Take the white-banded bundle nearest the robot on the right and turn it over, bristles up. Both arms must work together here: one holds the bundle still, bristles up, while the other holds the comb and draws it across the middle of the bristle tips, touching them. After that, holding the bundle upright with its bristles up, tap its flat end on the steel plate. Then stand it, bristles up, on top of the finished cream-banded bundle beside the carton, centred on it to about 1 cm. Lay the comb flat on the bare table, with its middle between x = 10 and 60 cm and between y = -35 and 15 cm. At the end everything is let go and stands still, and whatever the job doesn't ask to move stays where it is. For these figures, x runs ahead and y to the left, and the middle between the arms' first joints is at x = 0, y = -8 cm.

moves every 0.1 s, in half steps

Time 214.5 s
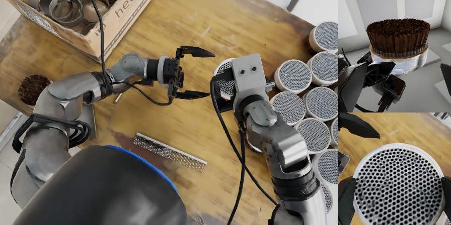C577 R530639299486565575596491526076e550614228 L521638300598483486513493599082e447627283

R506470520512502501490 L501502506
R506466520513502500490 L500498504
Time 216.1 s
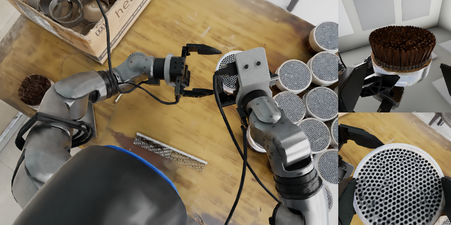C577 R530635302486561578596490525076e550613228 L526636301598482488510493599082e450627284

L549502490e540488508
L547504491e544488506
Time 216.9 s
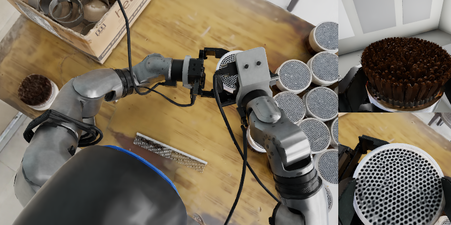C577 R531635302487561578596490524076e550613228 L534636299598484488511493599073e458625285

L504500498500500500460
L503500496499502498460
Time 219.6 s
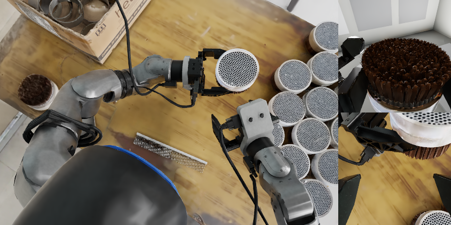C577 R528643280468556576592498540082e552615203 L534636300598483492508502600070e456625285

R451560411509436504500 L473504501427496495490e462496504
R446564411507426505500 L465510503412494497490
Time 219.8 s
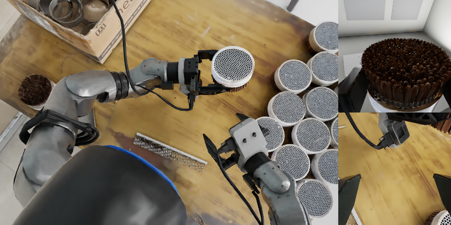C577 R523648272451553569582500558082e550615197 L531636302598481499506524597070e453625285

R447572408507422505500 L464508501407494495490
R451568411505424504500 L465504503406494493490
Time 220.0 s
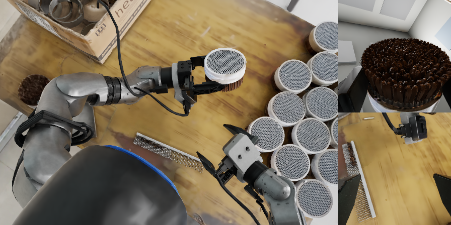C577 R518652264435549558566500575082e549617195 L528638303598482508502550587070e448625285

R449568412503428505500 L466498504407492490490
R465554430499446503500 L468498503409494489490
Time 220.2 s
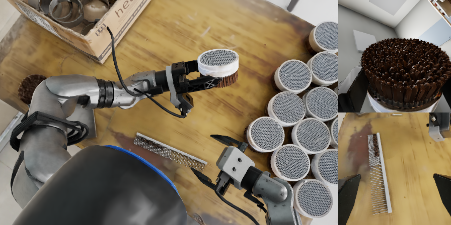C577 R514657258423546544550500587082e548619195 L525639304597483517500571570070e444625285

R477542449498462501500 L468498503408494488490
R491526471497482499500 L466498504409494482490
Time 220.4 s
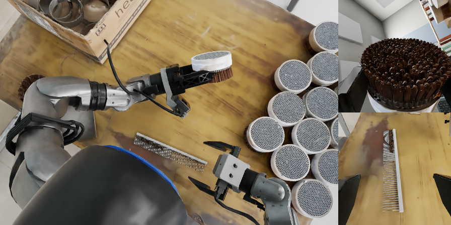C577 R512659254418545536540500592082e547621196 L522640306596487524500588548070e441625284

R498518483497492499500 L466500504407494479490
R502512490 L465500507409492473490
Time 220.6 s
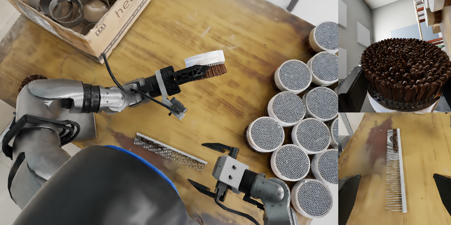C577 R512660253417545534538500592082e547621196 L518642307595490531502597522070e437625283

R501512493 L464498510410492471490
R502510495 L463500511413490467490
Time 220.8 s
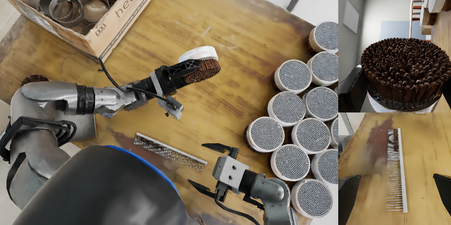C577 R512660253417545534538500592082e547621196 L515644308593493537509600496070e435625281

R502510495 L464500512413490464490e468510474
R503508496 L462502513414488462490e472514472
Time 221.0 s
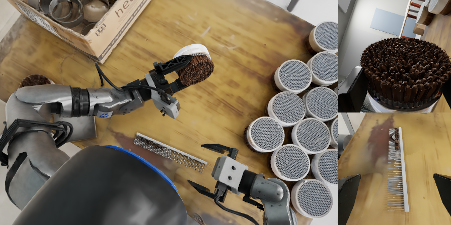C577 R511660253417545533538501593082e547621196 L512647309590497542517594471070e432625279

R503506496 L462500518417486458490
R504504498 L465498519418484455490
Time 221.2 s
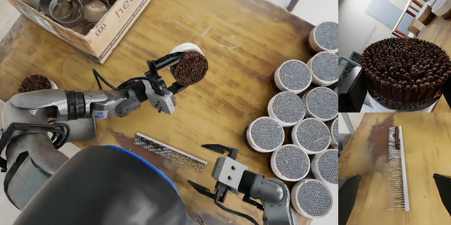C577 R512661253418546533538501593082e547621196 L509648310588498547529581449070e430627277

L462506522419482457490
L458510524419480457490
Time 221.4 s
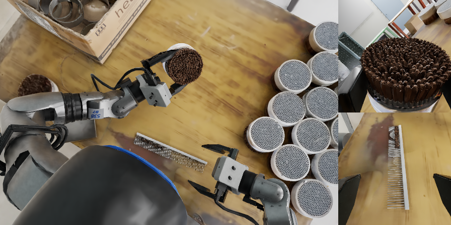C577 R512661253418546533538501592082e547621196 L506650312585501552540563433070e429627276

L458512524419480457490
L458510524420480456490
